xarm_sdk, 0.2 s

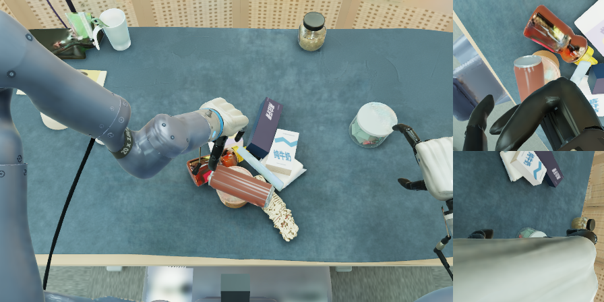R 347 -317 217, 47 47 -75, 75 24 62, 100, tips -17 69 140, -21 155 141, -35 75 101, -46 77 80, -64 76 77. L 354 39 183, -34 -3 -94, 84 -45 -29, 88, tips 5 71 142, 15 150 146, 28 73 101, 37 82 77, 52 86 66. Camera 16 -3 872, 44 5 -90, 6 -100 -2
right.set_servo_cartesian([347.3, -316.9, 217.0, 140.3, -13.7, 118.9])
right.set_gripper_position(850)
right.move_thumb(-17.5, 69.4, 140.2)
right.move_index(-21.5, 155.3, 141.3)
right.move_middle(-34.9, 74.6, 101.1)
right.move_ring(-46.1, 76.9, 80.4)
right.move_little(-63.9, 75.9, 77.2)
left.set_servo_cartesian([353.8, 39.3, 182.5, -163.0, 10.4, 65.0])
left.set_gripper_position(782)
left.move_thumb(5.2, 71.3, 141.7)
left.move_index(14.6, 149.6, 145.6)
left.move_middle(28.4, 72.7, 100.5)
left.move_ring(37.2, 82.1, 77.2)
left.move_little(52.2, 85.8, 66.3)

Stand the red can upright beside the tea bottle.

left.set_servo_cartesian([348.6, 25.3, 176.4, -161.2, 10.1, 64.0])
left.set_gripper_position(757)
left.move_thumb(5.2, 71.2, 141.7)
left.move_index(14.6, 149.7, 145.6)
